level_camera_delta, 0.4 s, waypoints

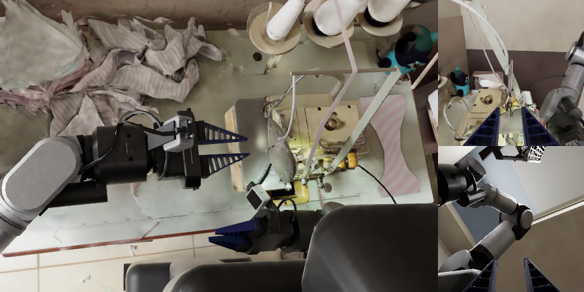R 155 787 -21, -97 -25 5, -24 84 -49, 28. L 170 638 121, 99 0 11, 11 -6 -99, 24. Camera 1012, 20 96 18, 98 -20 0

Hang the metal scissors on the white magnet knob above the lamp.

R499501500501501499501 L486490498501500501501
